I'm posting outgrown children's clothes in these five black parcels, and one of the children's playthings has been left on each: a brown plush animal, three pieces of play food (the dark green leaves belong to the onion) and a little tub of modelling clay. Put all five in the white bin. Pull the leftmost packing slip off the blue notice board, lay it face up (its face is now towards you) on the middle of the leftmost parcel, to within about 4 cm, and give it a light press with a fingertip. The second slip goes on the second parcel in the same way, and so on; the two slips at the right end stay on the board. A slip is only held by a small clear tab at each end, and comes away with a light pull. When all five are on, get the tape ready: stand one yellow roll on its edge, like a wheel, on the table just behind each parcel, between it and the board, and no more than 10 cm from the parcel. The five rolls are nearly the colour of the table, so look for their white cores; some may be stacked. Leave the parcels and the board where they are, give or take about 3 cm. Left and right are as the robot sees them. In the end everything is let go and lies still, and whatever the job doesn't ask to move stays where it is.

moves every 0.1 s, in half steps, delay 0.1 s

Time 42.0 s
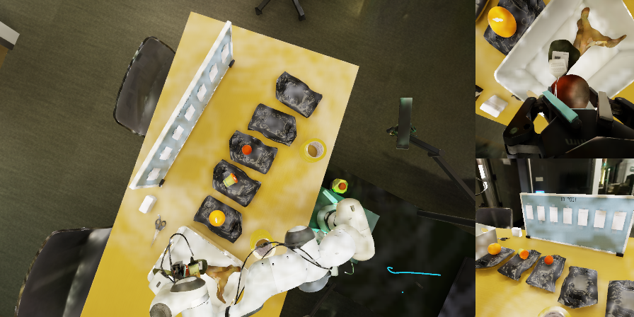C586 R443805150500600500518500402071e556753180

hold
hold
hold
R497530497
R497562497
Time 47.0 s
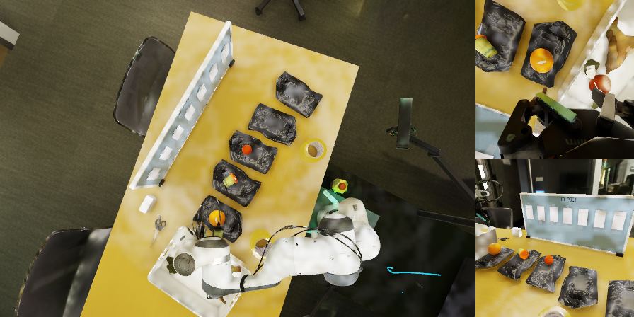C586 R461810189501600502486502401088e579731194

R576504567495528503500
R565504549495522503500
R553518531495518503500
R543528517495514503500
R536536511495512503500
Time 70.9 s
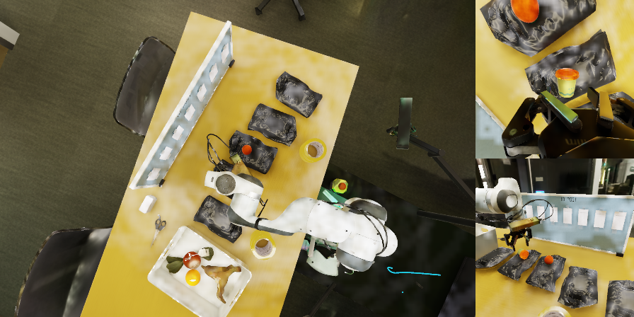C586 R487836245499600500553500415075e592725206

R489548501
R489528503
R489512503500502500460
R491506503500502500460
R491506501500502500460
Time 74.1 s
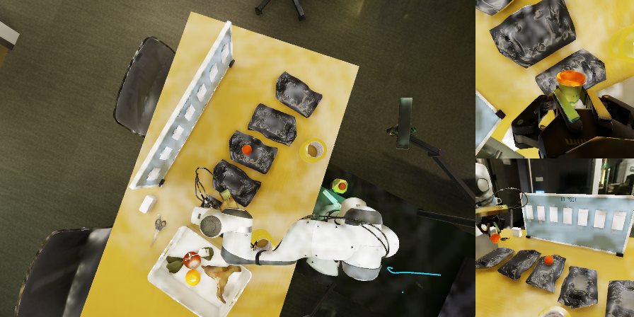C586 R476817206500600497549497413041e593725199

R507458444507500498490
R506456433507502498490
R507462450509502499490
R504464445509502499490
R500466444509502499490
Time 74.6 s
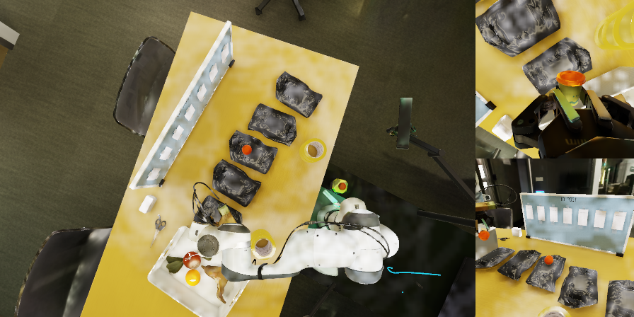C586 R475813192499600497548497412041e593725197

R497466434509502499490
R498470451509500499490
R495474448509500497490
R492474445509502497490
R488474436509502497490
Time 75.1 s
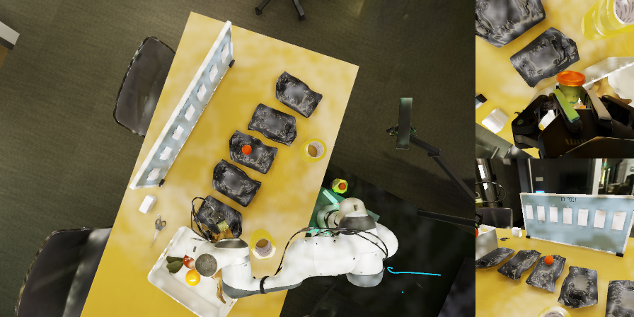C586 R473810178499600496547497412041e591725194

R490476451509502499490
R489478448509500499490
R490480445509502499490
R487480433509502499490
R490480451509502499490
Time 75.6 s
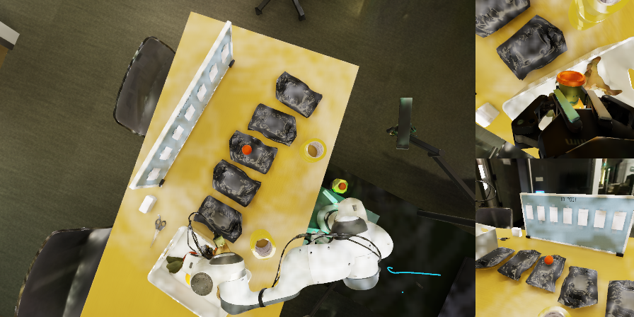C586 R471808164500600496546496411041e587727191

R489482447511500499490
R488484444511502499490
R484484435511502499490
R488486450511502499490
R485490447511502499490
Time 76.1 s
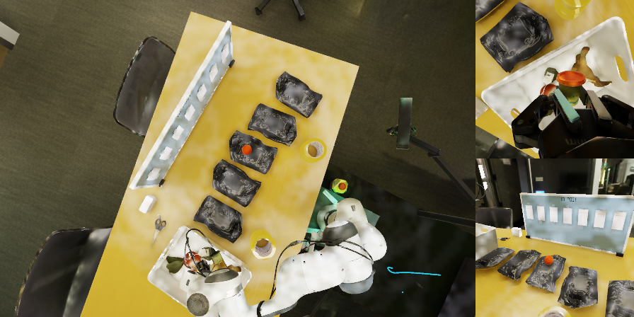C586 R468808149500600496545496411041e582730187

R483496445510502501490
R481498433510502501490
R485496452510500501490
R487510454510500501490
R486522456510502501490
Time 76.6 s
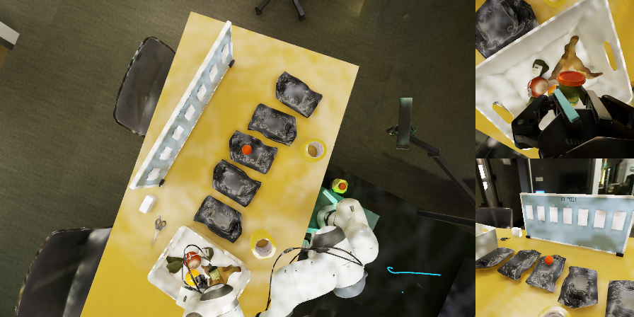C586 R466810136500600496545496411041e576734183

R484534449510502501490
R486526462510502501490
R483538468508500502490
R481548473507500504490
R479560473506500506490
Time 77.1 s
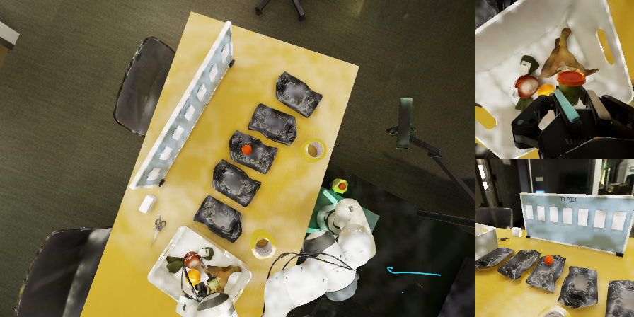C586 R465819126503600497544496410041e571739179

R482546482508500507490
R486552485508500507490
R486558490508500507490
R488568492506500508490
R490552497506500508490
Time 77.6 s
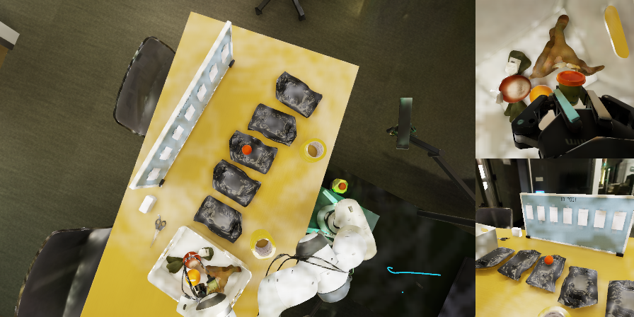C586 R463833121503600497543496410041e567743176

R495556503508498507490
R498550506508498507490
R498548508508498507490
R500544508506498506490
R499538510506498506490
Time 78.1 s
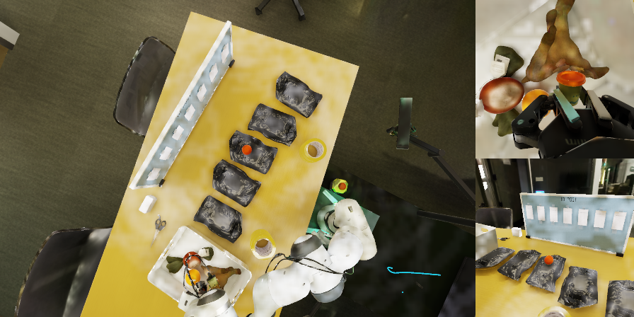C586 R462844120503600497542496410041e564746174

R501530511506498506490
R502536513508498507490
R504542514509498505490
R506546514509498505490
R508550515509498505490
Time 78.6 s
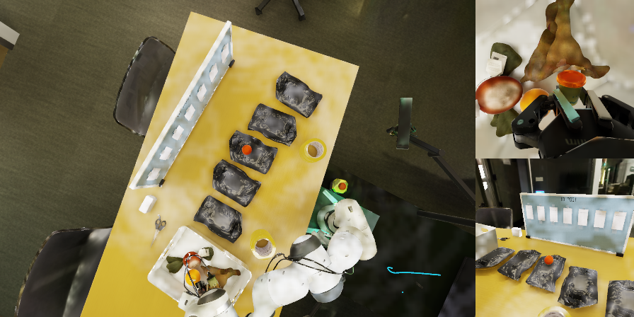C586 R461845119502600496542496409041e563747174

R510556516510498503490
R514558517510496501490
R515556519510496501490
R519552520511496499490
R519546520511496499490
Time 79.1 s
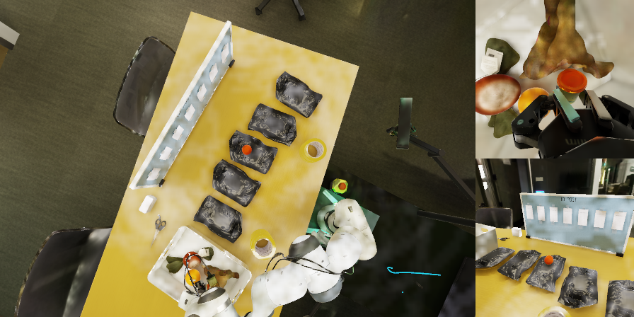C586 R460848119500600496542496409041e562748174

R519538520511496499490
R517530520510496501490
R515522519510496503490
R511514518510496503490
R511514518508498502490
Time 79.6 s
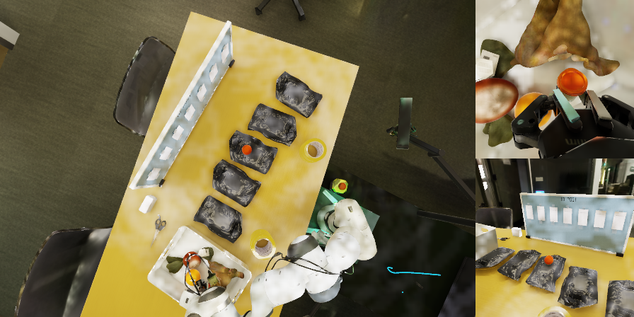C586 R461851119501600497543497410041e562749173

R511514518508498502490
R511514518508500502490
R511514518506500502490
R517520528510498503520
R522526538513498504520
R522500538513498504520
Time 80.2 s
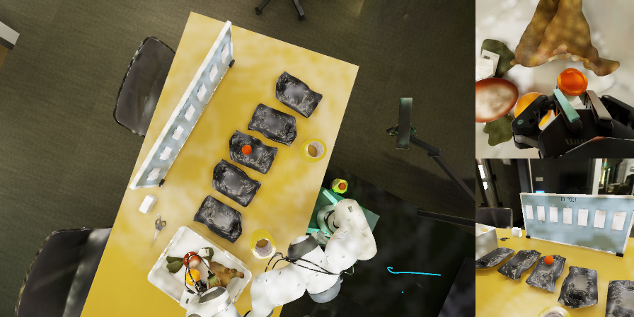C586 R462853120501600499543498410048e562748173

R516464530509498505513
R507404519506498506509
R504362516505498506500
R509336517507498504508
R512326516506498502500
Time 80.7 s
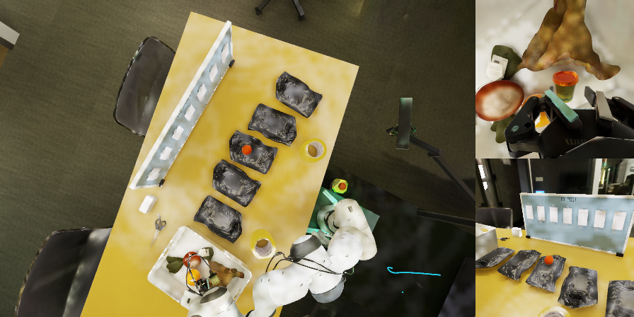C586 R462844122500600500543500410066e565745174

R512326514506498502507
R511332512
R512336510
R510340509
R508384507
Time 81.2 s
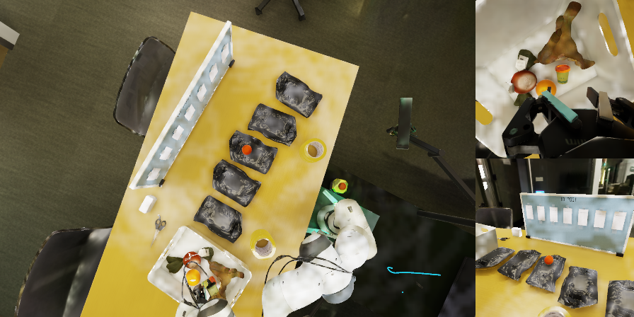C586 R463815123499600502542502409073e570740176

R508426507
R509462505
R511480505503496497500
R509482505503496497500
R509482505
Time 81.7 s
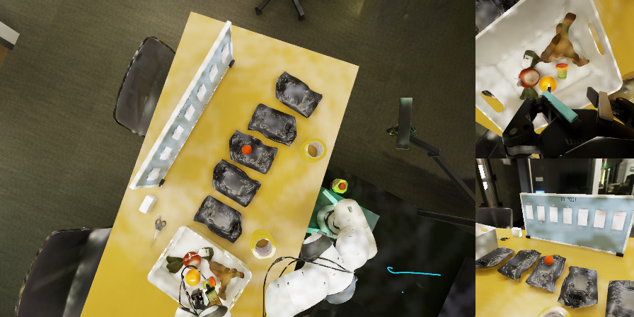C586 R463808123499600502542502409073e571740176

R505484504
R503488503
R501492504
R499496504
R499500504
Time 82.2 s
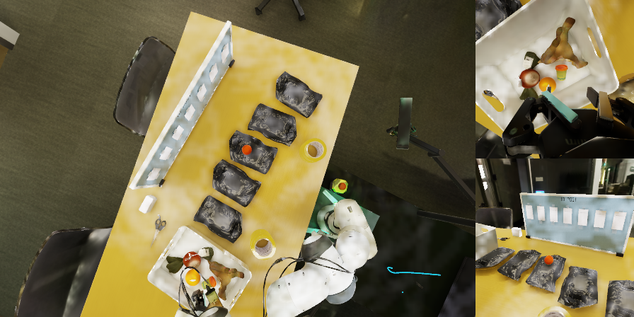C586 R464806123500600503544502410073e571740176

hold
hold
hold
hold
R491504529500504500500e501496509
R470512604502516501500e503488532
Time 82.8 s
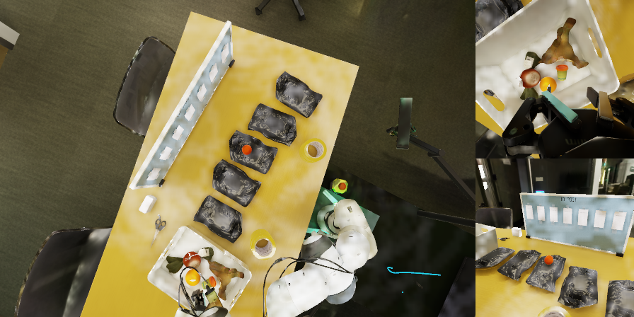C586 R464806124499600503543503410073e570739177

R452524720504534501500e512476564
R461522697502530501500e513474560
R469528787499542502500e530460588
R501534866497556503500e555448609
R519526788496546505500e555450586
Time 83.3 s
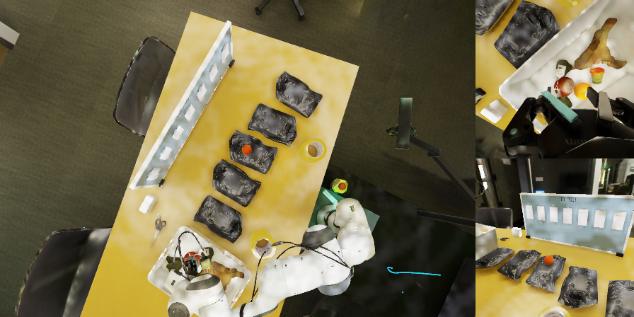C586 R454811169502600508522508403073e570738187

R566534853492556506500e578444599
R566524721492540506500e571454563
R617536782491554508500e591448572
R596526686491540508500e576460546
R649538750489554509500e598456557
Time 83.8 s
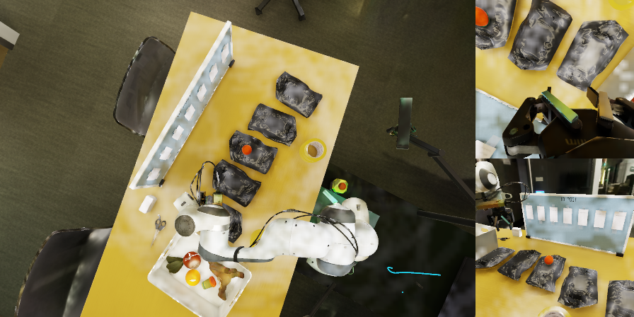C586 R465816230505600508489508401073e578732202

R617526663491538510500e581464537
R666536703490550512500e597462540
R698540702490556514500e607462533
R656532641492542514500e590470519
R652528618492538514500e587472510
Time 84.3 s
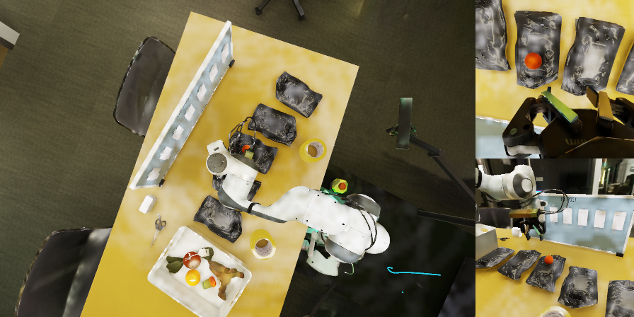C586 R495823274506600503459505409073e589727211

R607518560493528515500e570478498
R563512521496518513500e552484493
R526506496497510511500
R503502482498504512500
R495500482499502510500
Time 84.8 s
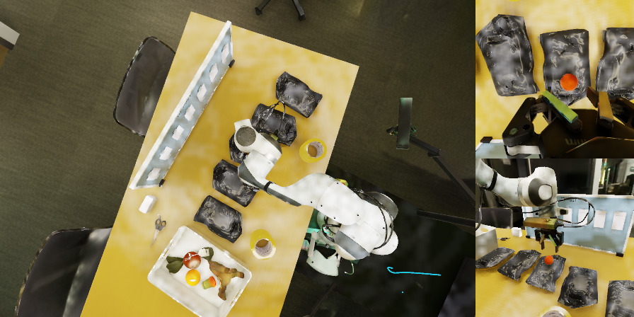C586 R510826284505600500449503414073e597725213

R495500484499502510500
R495498484499502510500
R496498484500502508500
R499496489
R502498494
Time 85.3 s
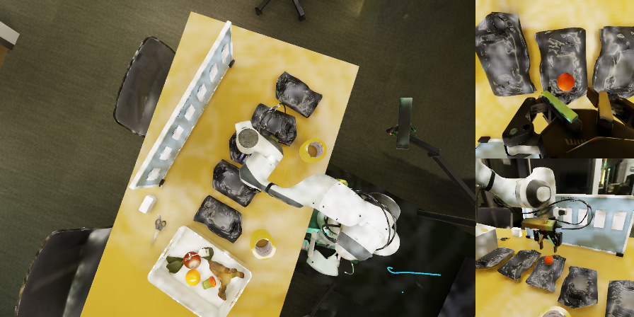C586 R509826282501600500449500414073e598724212

hold
R501502504
R500502506
R498502506
R497502503
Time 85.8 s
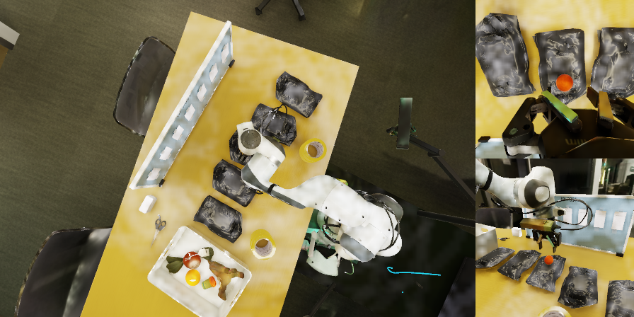C586 R509825282500600500448500414073e600724211

R497502503
R495502503
R497502503
R497502503
R497502503
R497502503
R497502503
R497500503
R497500503
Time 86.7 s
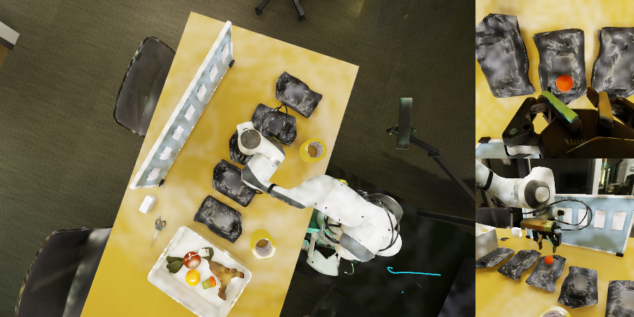C586 R509826282500600500448500415073e600724211

R497498503
hold
hold
hold
hold
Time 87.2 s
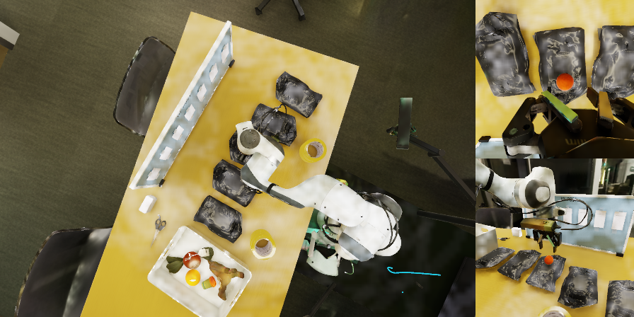C586 R509826282500600500448500415073e598724212

hold
R501530502
R500558506
R500580506
R501590504
R502580501
R502564499
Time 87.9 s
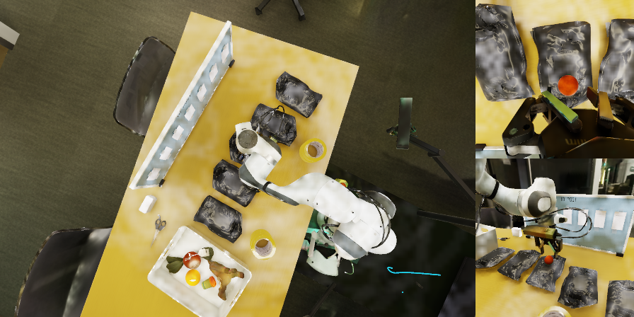C586 R508837283501600500447501415073e595726214

R502538499
R503518497
R505504497499498504460
R506500495499498504460
R506500495499496504460
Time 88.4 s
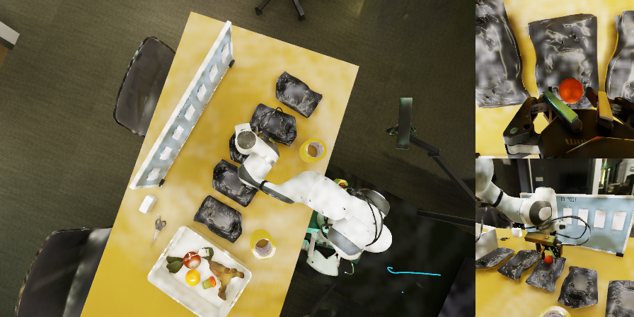C586 R508842283502600500447501415061e592727215

R506500495499496504460
R506500495499496504460
R506498495499496502460
R506496495499498502460
R506496495500498500460
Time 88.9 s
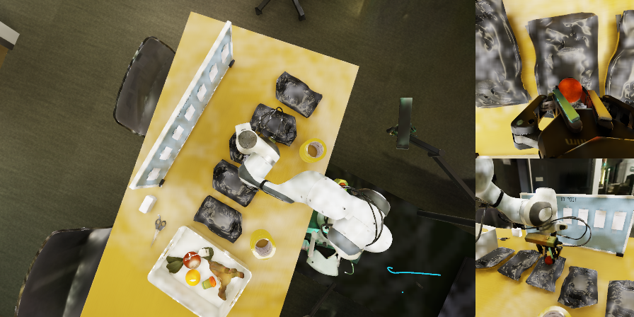C586 R508843283500600500448500415043e592727215

R506496495500498500460
R503498497
hold
hold
hold
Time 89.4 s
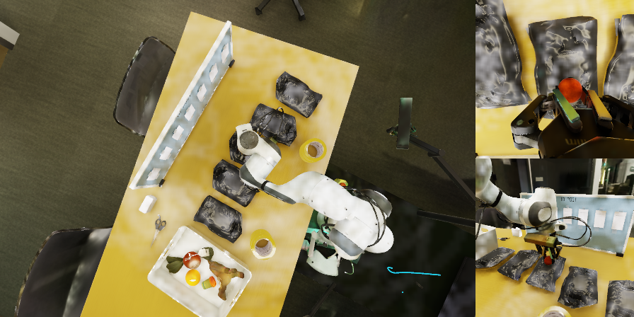C586 R509842283500600500448500414043e594726214

R498466501
R496434499500502500490
R483400474500510500490
R473378446499520498490
R465394424499528496490
R460418412500532494490
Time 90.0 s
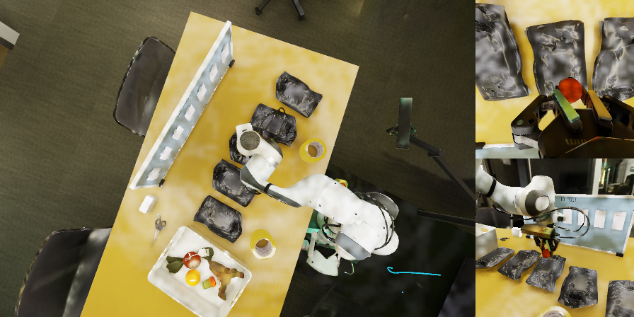C586 R505828278496600499444497417043e598725212

R463444416500532492490
R476468441501526490490
R476472447503526489490
R475470446503530489490
R469462436503532489490
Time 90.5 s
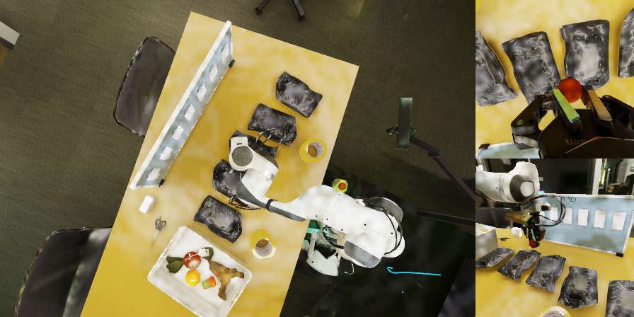C586 R497820263496600498432496427043e601723208

R475466446503528490490
R473464444503528490490
R474466442503530490490
R470464434503532489490
R475470446505526491490
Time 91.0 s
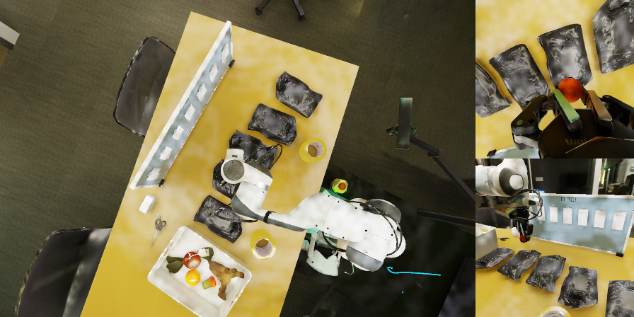C586 R491815250496600498421496438043e601723206

R471470443505528491490
R469470443505530491490
R468468434503534489490
R472474448503528489490
R469476445505528489490
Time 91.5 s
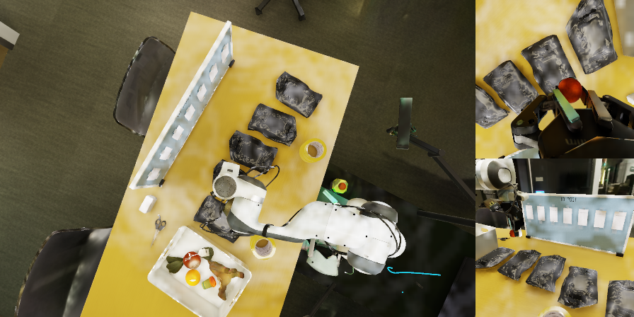C586 R484809237496600498413495451043e600723204

R463480443505532491490
R457480435505534489490
R463486449505528489490
R460488446503528489490
R456490445505532489490
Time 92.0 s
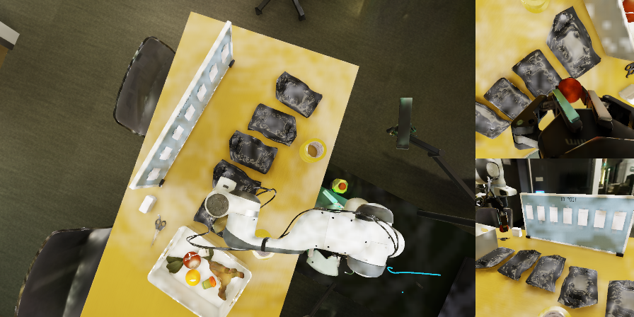C586 R479805224496600498407495464043e598723202

R450488437505536489490
R458492447505530489490
R457494443505530489490
R455494442505532491490
R450494432505534491490
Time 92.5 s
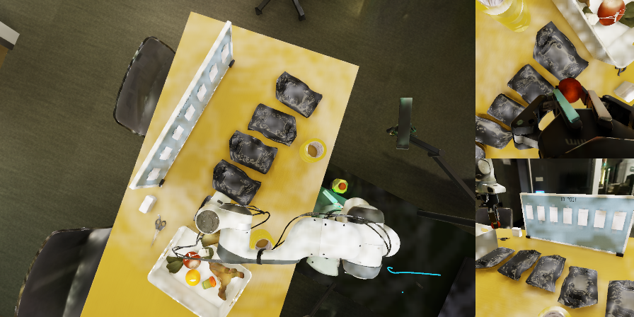C586 R472802212496600498402496480043e593725201

R458496445505528491490
R457500443505530489490
R454502440505532489490
R448504432505536489490
R456506445505530491490
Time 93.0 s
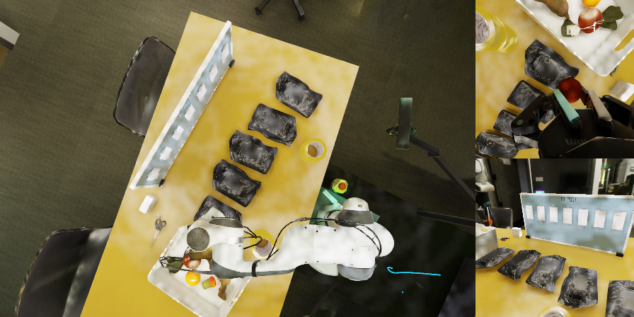C586 R465800198496600497400496496043e587727199

R455514442505530491490
R453522442507532492490
R450528432507534490490
R458526445507528490490
R459542450507526490490
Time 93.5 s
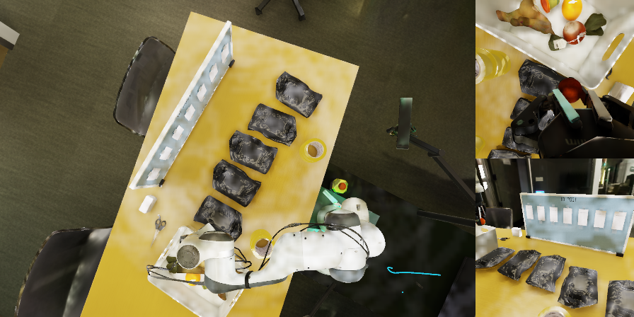C586 R458802185497600497401497511043e580730196

R461556455507526492490
R460570454507528492490
R463560464506524494490
R462570467507520496490
R464580472507518498490
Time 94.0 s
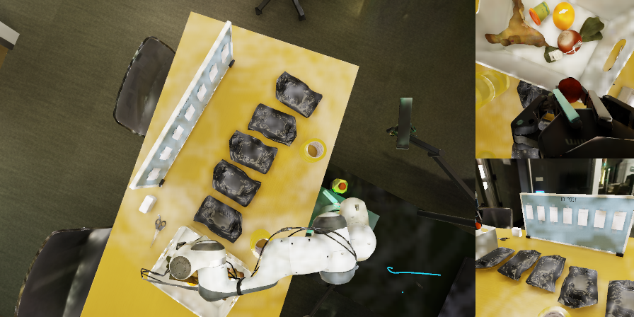C586 R454812176500600497403500523043e573735193

R464592472507518498490
R471578479507516498490
R477586485507514498490
R481592488507512498490
R484602491507512498490
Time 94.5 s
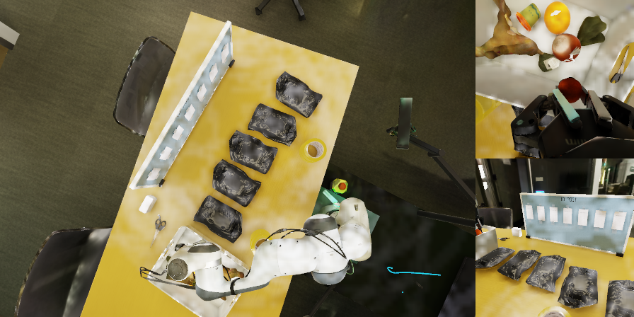C586 R450825172500600497404501528043e567739192

R488586492507510498490
R491588495507510498490
R492584498508508500490
R494582498508508500490
R496576501509506499490
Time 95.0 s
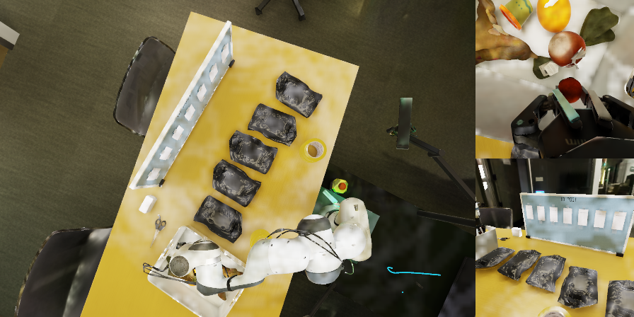C586 R448839170500600497405501530043e564742191

R496566501507506498490
R495550503507506498490
R494542505506506500490
R494538505506506500490
R494538505507506498490
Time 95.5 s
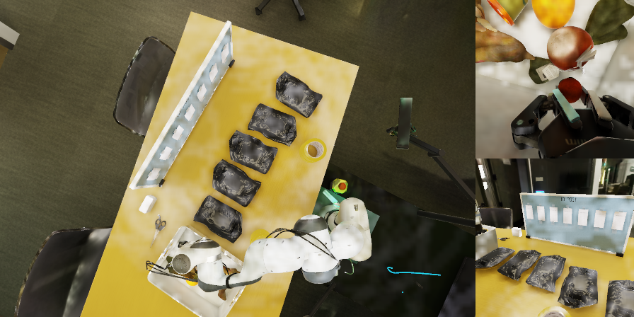C586 R448846170500600497405501531043e562744190

R497538503507506498490
R495540503507506498490
R495540503507506498490
R494538505507506498490
R496530505506506500490
